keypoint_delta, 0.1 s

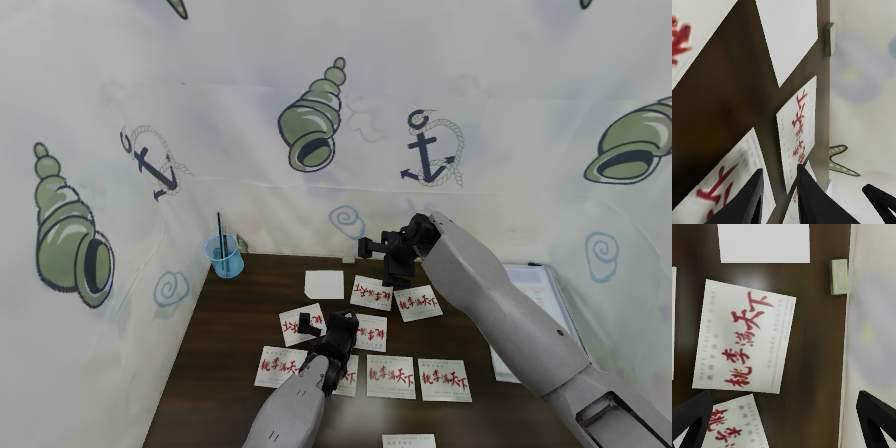R 125 708 476, -29 93 22, 5 -21 98, 90. L 34 772 372, 31 50 81, 18 -87 47, 21. Base. Camera 808, 0 75 66, 100 0 0

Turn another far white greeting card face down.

R498504499494498498502502499 L500500500501497502499504498 B500500500
